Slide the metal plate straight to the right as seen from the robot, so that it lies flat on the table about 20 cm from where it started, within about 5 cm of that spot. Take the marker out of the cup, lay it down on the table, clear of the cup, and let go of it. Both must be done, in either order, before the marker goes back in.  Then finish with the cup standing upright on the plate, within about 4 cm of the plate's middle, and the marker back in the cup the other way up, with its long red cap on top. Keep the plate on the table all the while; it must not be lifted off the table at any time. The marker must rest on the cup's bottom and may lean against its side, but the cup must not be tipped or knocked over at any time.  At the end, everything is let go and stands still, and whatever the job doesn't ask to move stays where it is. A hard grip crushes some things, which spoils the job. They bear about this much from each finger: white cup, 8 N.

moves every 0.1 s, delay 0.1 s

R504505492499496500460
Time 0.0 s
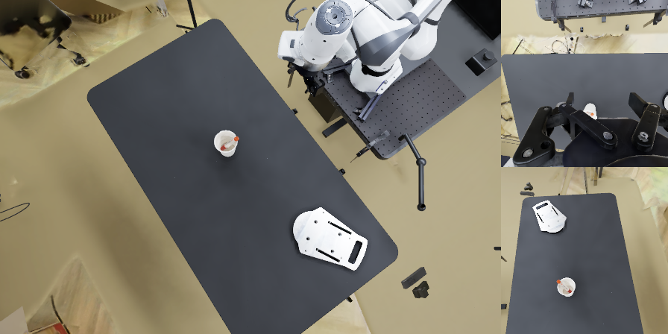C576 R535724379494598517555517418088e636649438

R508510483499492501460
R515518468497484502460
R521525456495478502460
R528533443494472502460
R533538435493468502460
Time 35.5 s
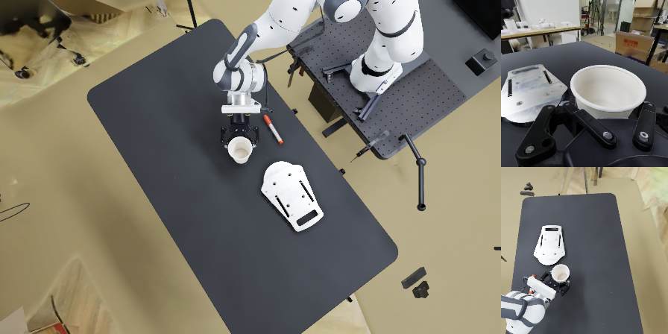C576 R492797337504530405400501496081e556681424

R566496453502492501500
R565498454502493502500
R565499454503493502500
R565500455503493502500
R561500457503493502500
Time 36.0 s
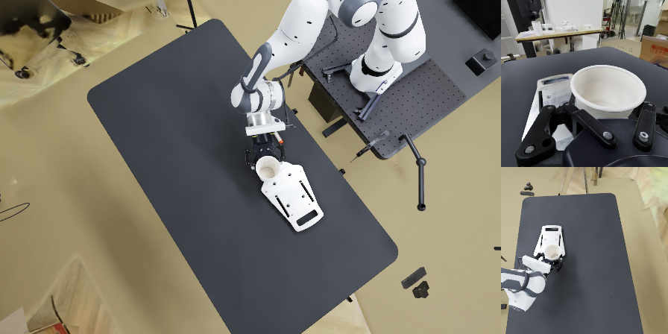C576 R521796317519529406402501480081e561677416

R556500460503494502500
R544505468503496502500
R534510475503498502500
R518516485
R507521492
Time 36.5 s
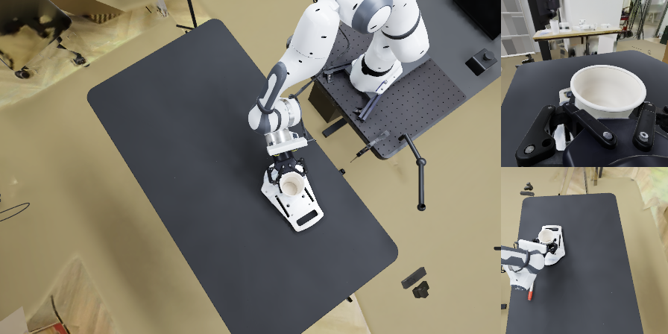C576 R539796305528530409404501471081e563676410

R499526496501502501500
R496529497501503501500
R494530496501503501500
R491529494501503501500
R491523493501503501500
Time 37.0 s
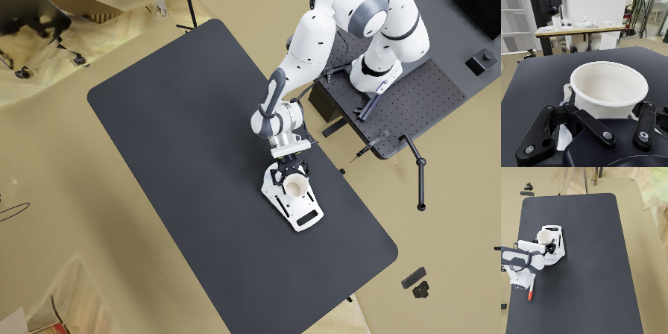C576 R542802305528531409404500470082e562679408

R491517492501503501500
R491512492501503501500
R491510492501503501500
R492509493501503501500
R494508494
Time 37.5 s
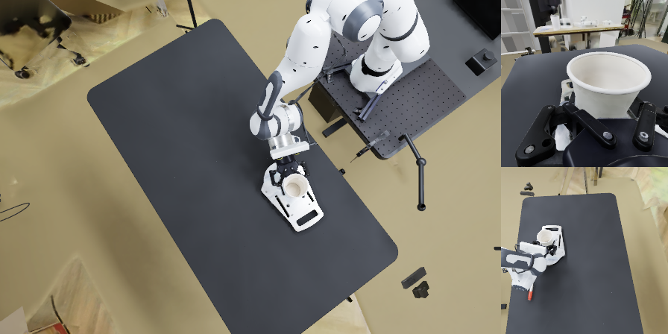C576 R540806304527530409404500472082e559682407

R497507496
R498504498
R499502499
hold
hold
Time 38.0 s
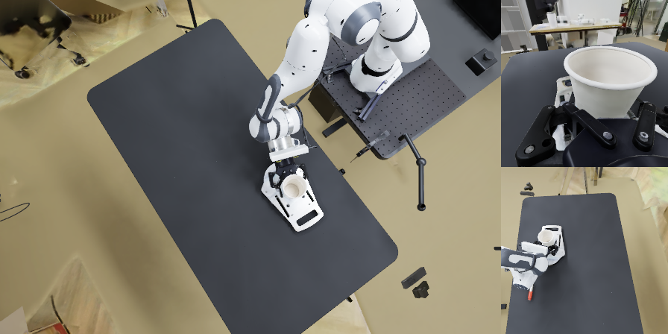C576 R539808303526531408404500473082e559683406

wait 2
R503498508500500500507
R505498516500500500507
R502497529500500500505
R499495539
R493487550500499499500
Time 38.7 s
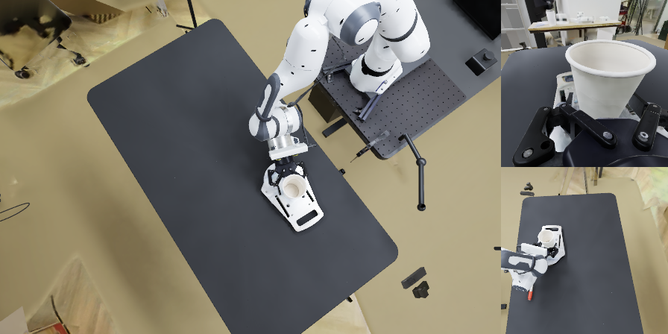C576 R538810307524533409403500474089e559682408

R490479558
R485470569503496500500
R483463578505496500500
R483462585511494501500
R485463590516493502500
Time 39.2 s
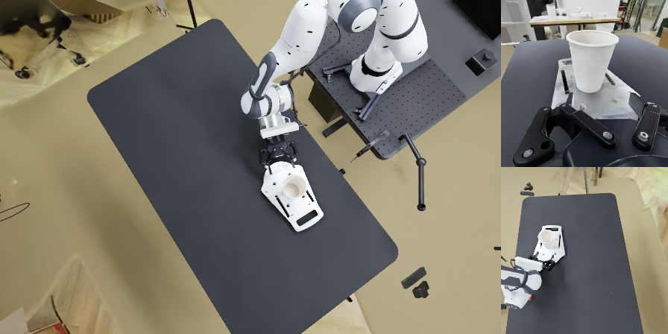C576 R529807328524537410404497473088e561677415

R487467592521492504500
R489471592523491505500
R490474592525491506500
R489478593526491506500
R489484592526492507500
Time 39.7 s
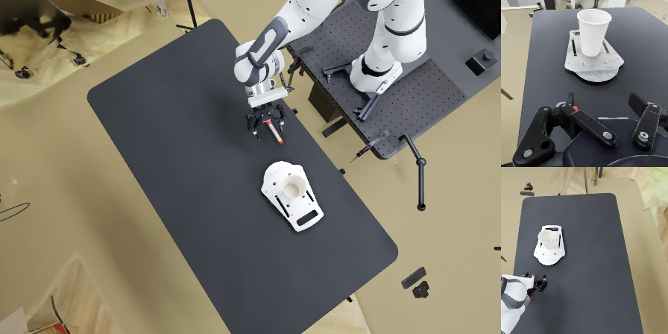C576 R517798365528563428408497461088e573664423

R488489591526492508500
R496508568521494507500
R503525545516496505500
R511533520510498501500
R515535507507498499500
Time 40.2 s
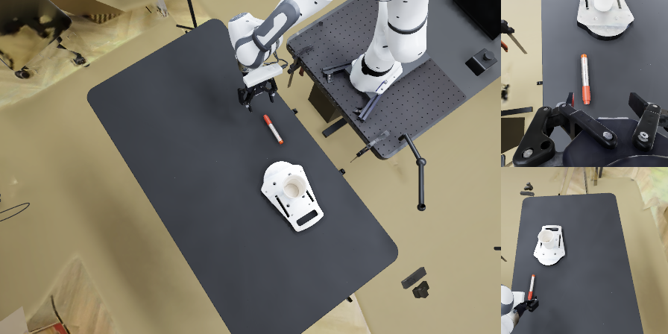C576 R511798388524580445411497455088e578660426

R513526503504497498500
R510516503503498499500
R507507503
R505502504
R505501503
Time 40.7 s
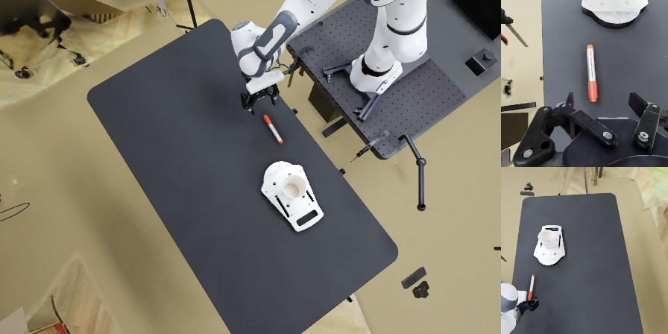C576 R513806389525582449411499455088e575662424

R505501503
R505501503
R505501503
R504500503
R503499502
R502499502
R501498501
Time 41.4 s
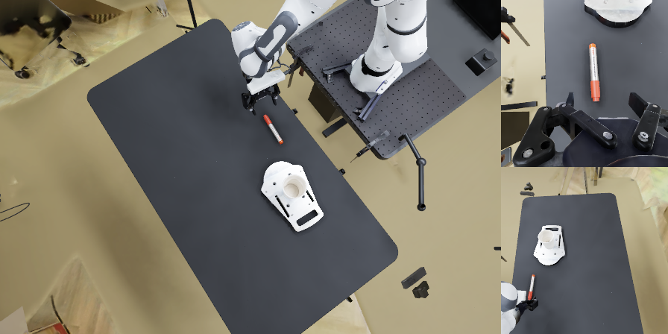C576 R514806389526582450411500454088e575662424

R500498501
R500498500
R500498500
R500498499
hold
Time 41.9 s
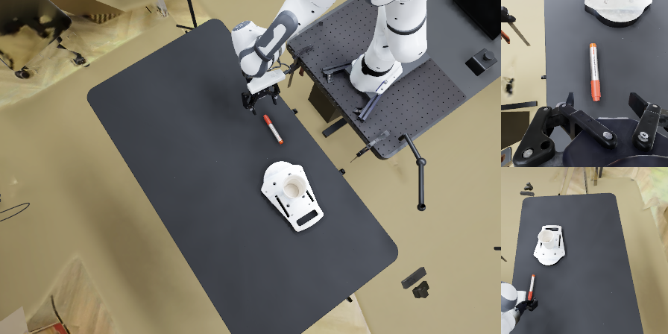C576 R514806389526582450411500454088e575662424

hold
hold
hold
hold
R502508498500499500460
R503516495500498500460
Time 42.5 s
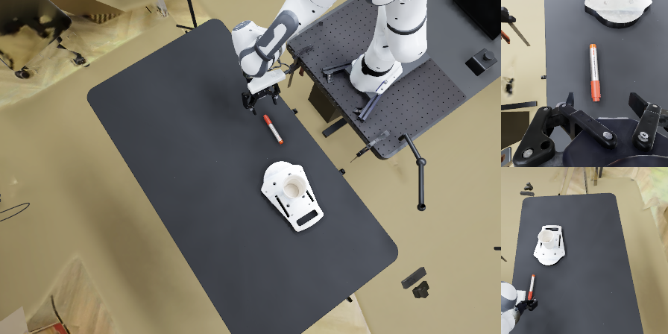C576 R515806389526582450411500454087e575662424

R505526492500497500460
R505534490499497500469
R503536489499498499478
R501535489499499499488
R497530490
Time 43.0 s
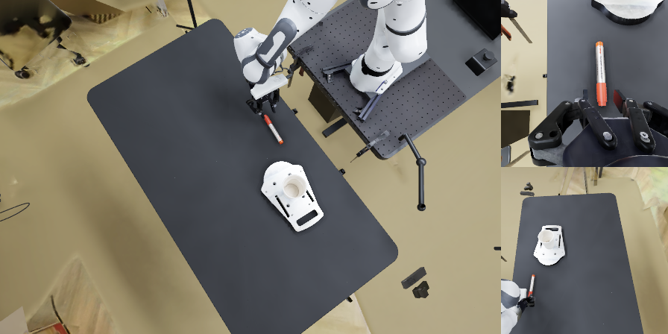C576 R519814388529583452413501450044e572664423

R494526490
R492519491498501501460
R491514492498501501460
R491510493498501501460
R491508493498501501469
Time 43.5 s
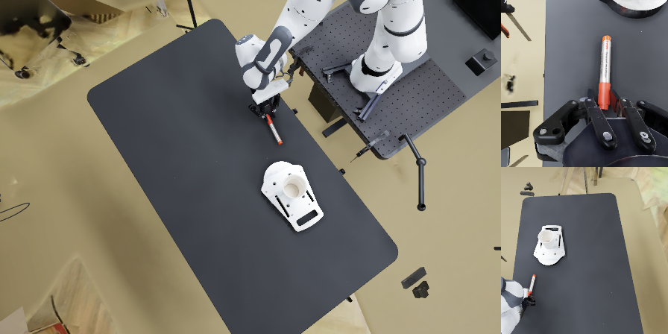C576 R520818387529583452413501450027e569667422

R491507493498501501479
R492507493498501501483
R493507495499500500483
R495507497500500500483
R497507498
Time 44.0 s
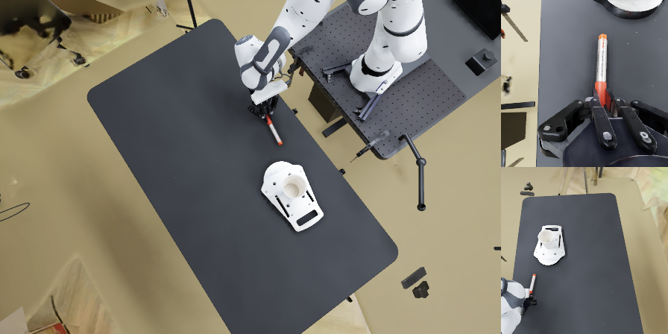C576 R518819385528582450413500451017e568668422

R499507500
R500507500
R500507501
R500497501
R500487501
R501468497503499501490
R503449493506497502490
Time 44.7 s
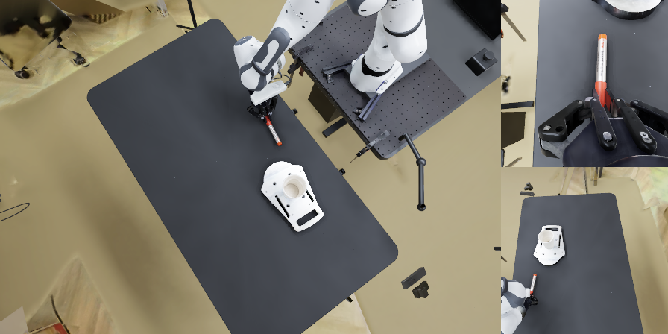C576 R517818384527582450413499450017e569667421

R508431480515493508490
R515419468524489513490
R522415458530487519490
R525415454532486524490
R525418456531486527490
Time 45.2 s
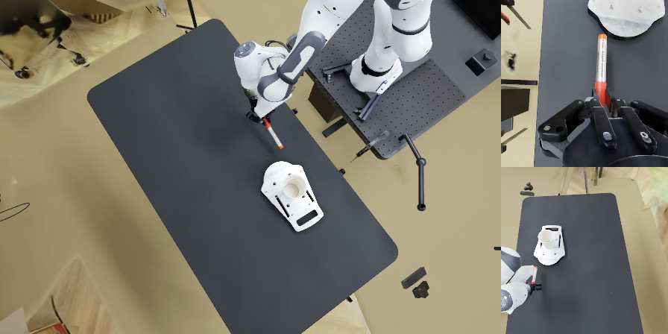C576 R515797372520595475421500438017e586657418

R522422460529486529490
R518425462528486531490
R516428463527486531490
R514433457525488531490
R510437449523489530490
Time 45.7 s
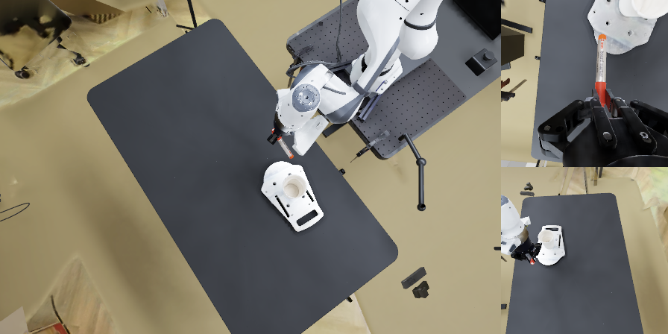C576 R523770351484598511438499421017e607650418

R508453440518492526490
R506468432515494522490
R502486435511497516490
R498498439508499511490
R493502454506501508490
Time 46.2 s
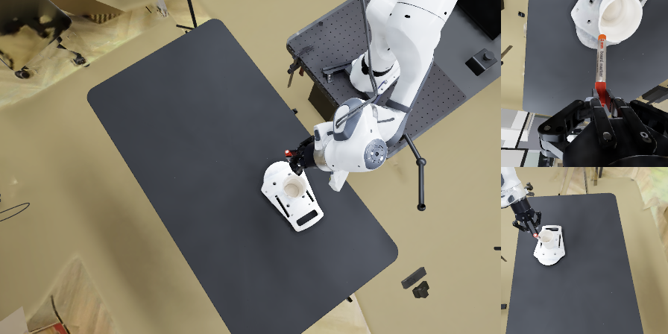C576 R531755326455586525450499413017e609651410

R491501466505502507490
R489498481503502505490
R490494491502502505490
R491492499502502504490
R492490503502502504490
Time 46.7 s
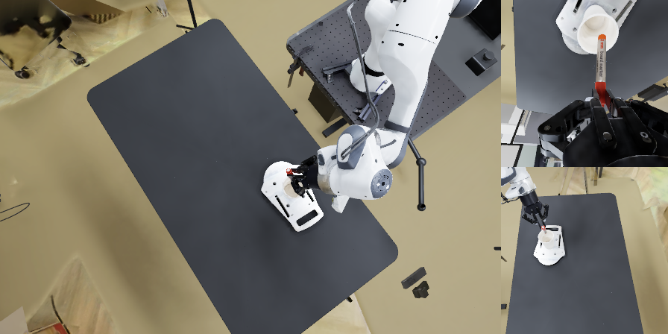C576 R531758314453584526452500412017e602656401

R493490504502502504490
R493491504502502504490
R495493503502502504490
R497496502501501502490
hold
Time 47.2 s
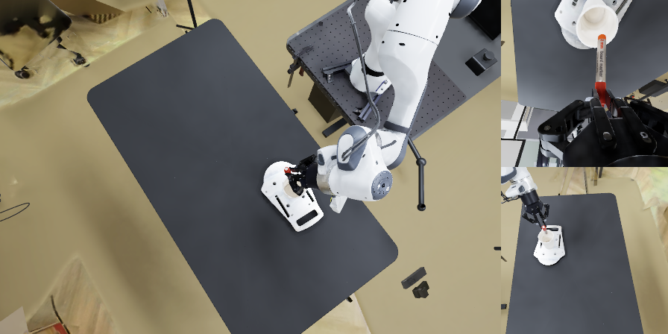C576 R529756315450582529450500413017e602656400

hold
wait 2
R500511500
R501521500
R503536499
R504548498
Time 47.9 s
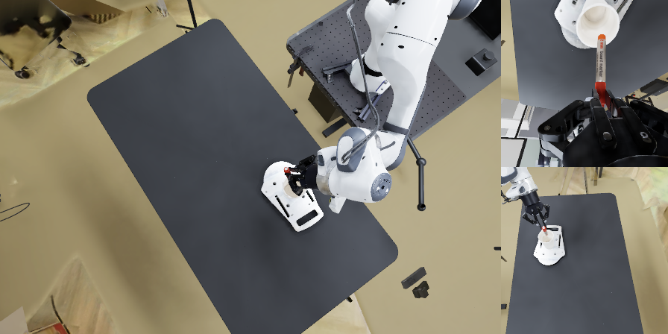C576 R529758315450581530449501414017e601657399

R506557497
R507561497
R507554497
R506547497
R505534498
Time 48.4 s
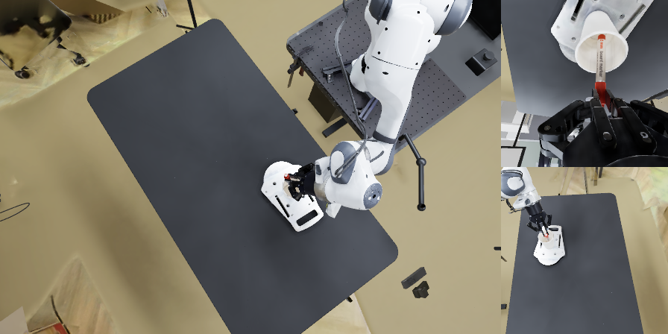C576 R531777314450581531449502414017e596662392

R503526498
R502519499
R502517499
R501512499498499500522
R501508499498499500522
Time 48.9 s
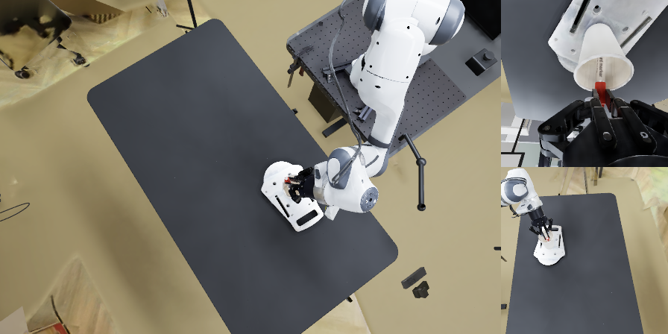C576 R533786314450581531449502414017e593665389

R501504499498499500522
R501503499498499499513
R500503500
R500503500
R500502501
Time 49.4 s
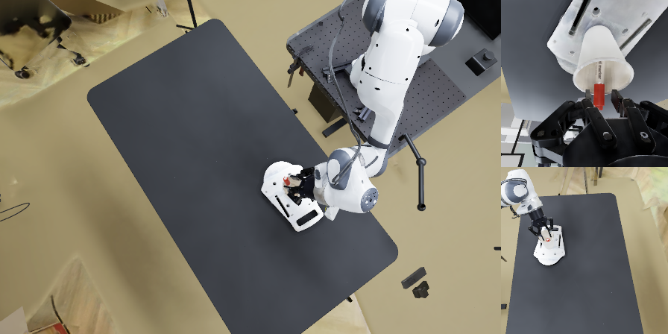C576 R533787313450581530449501414039e593666388

R502502502
R502501503
R502500502
R502499502
R501498502
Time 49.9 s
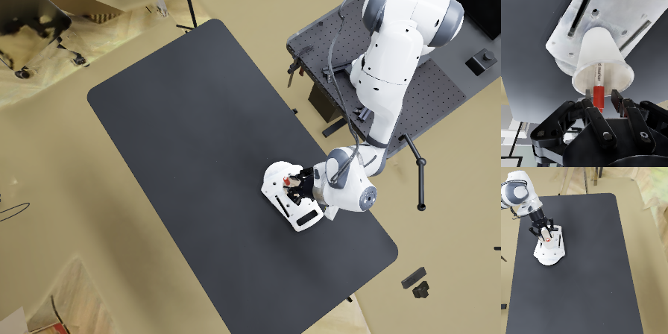C576 R532789313450582529450500414039e593665388

R503490500
R505483499
R508473498500500500540
R511467498501500500540
R514457498502501499540
R517449498502501499538
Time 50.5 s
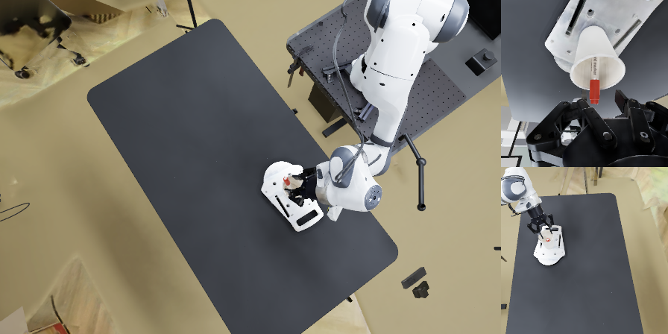C576 R534782311449582527450498413055e596663390

R518447497502501499528
R517448496502500499519
R513459497502500499510
R510469498503500498500
R506482500503501498500
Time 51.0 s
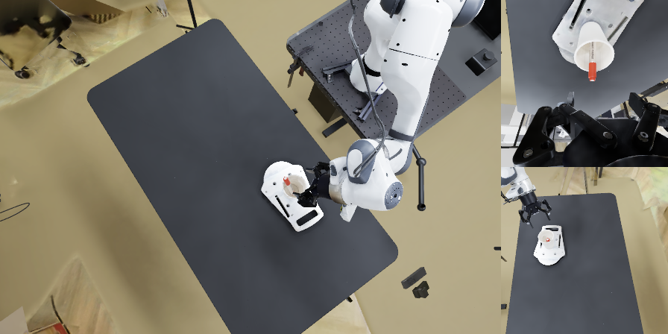C576 R539765309448581527451497413088e602658395

R504491500503501498500
R503496500503501498500
R503498500503501498500
R503498500503501498500
R503498500503501498500
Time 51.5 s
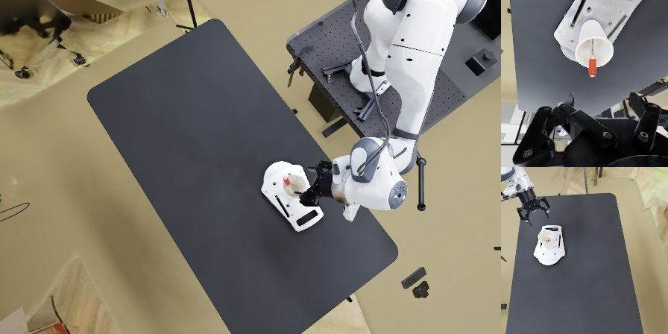C576 R539762310448581527450498413088e603657396

R502498498
R501499498
R499501498
R498503498
R498503499
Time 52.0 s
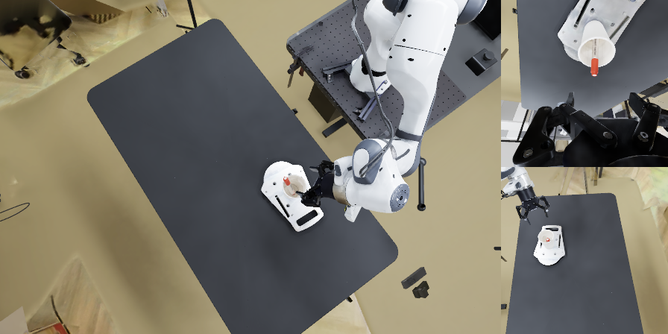C576 R541761309450581529450500413088e603658396

R499502500
hold
hold
hold
hold
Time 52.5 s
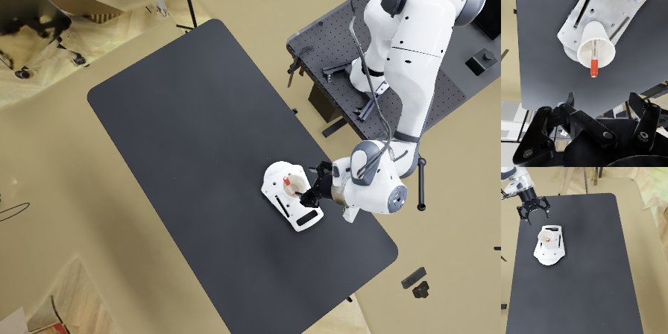C576 R540762309450582530450501414088e602658395

hold
hold
hold
hold
hold
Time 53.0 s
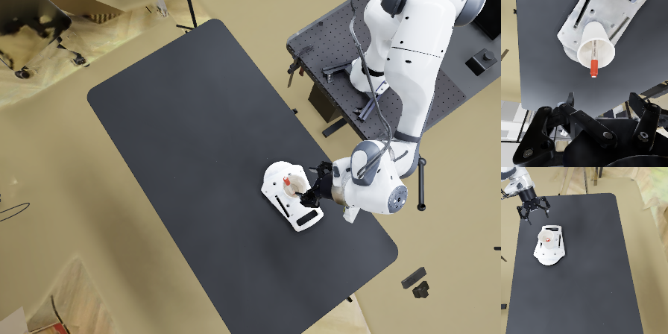C576 R540762309450582529450501414088e602658395

hold
hold
hold
hold
hold
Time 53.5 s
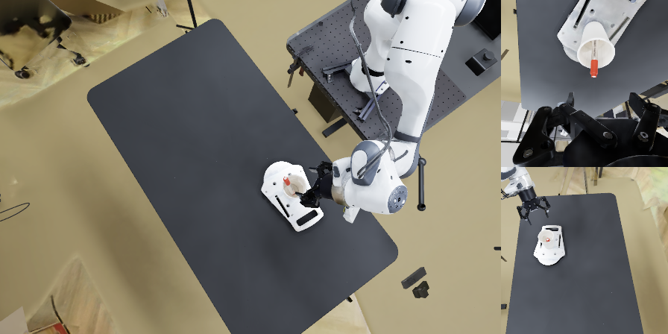C576 R540762309450582529450501414088e602658395

done
